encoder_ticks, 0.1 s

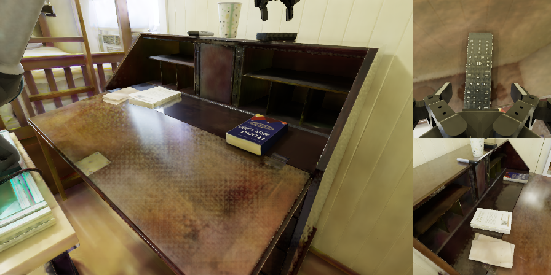R joints -213 -54 51 -108 -81 -22, 781 -303 318, 38 -6 -92, -16 -99 0, 84. Camera 70 -665 294, 65 59 -47, 68 -73 2
-375,1433,2629,824,1124,1797,84

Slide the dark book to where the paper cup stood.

-415,1371,2683,842,1177,1676,85
